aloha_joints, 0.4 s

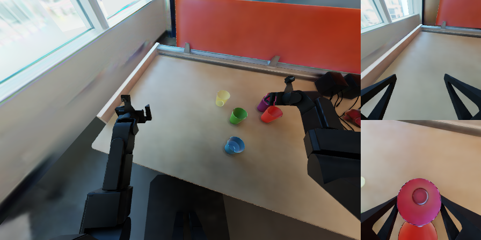R joints -24 33 -6 -54 -26 23 47, 640 -499 106, 63 1 -78, 1 -100 0, 77. L joints -5 -5 2 105 4 0 -33, 552 236 170, 92 2 -38, 2 -100 -1, 99. Torso joints 32. Base. Camera 217 23 612, 50 1 -86, -1 -100 -2
[-0.081, -0.083, 0.031, 1.836, 0.076, 0.005, -0.580, 0.99, -0.427, 0.583, -0.100, -0.947, -0.447, 0.407, 0.820, 0.77, 0.032, 0.000, 0.000, 0.000]

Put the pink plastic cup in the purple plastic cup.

[-0.081, -0.083, 0.031, 1.836, 0.076, 0.005, -0.580, 0.99, -0.427, 0.572, -0.095, -0.944, -0.439, 0.407, 0.819, 0.68, 0.032, 0.000, 0.000, -0.001]
